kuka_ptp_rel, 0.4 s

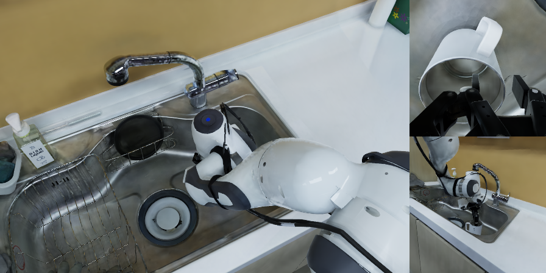R joints 30 49 -21 -96 8 147 55, 679 106 -119, 10 -16 -98, 71 70 -5, 44. Camera 239 391 815, 51 -27 -82, -48 -88 0

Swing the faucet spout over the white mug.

PTP_REL {A1 0.02, A2 0.03, A3 0.00, A4 0.00, A5 -0.02, A6 0.03, A7 0.06}
GRIP(43.8)
